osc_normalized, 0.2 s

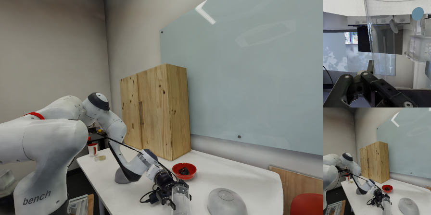R 439 -61 98, 5 -99 -10, 100 5 3, 78. Camera 156 -485 511, 45 89 -5, 89 -45 -6

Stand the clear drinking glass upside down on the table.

[0.009, -0.023, 0.037, 0.000, 0.000, 0.000, -1.00]
